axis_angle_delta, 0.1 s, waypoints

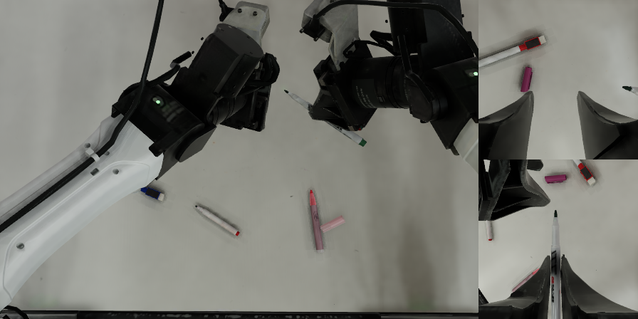R 348 -119 157, 23 64 -73, 79 -56 -24, 9. L 371 -24 109, 52 -37 -77, -32 -92 23, 44. Camera 163 -14 736, 18 0 -98, 1 -100 0

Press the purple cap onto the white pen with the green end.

right position: -0.5 0.6 0.3; rotation: 0.44 0.62 0.65 2.9; gripper: 0.0
left position: 2.0 2.0 -3.2; rotation: 0.72 0.14 -0.68 22.4; gripper: 4.4
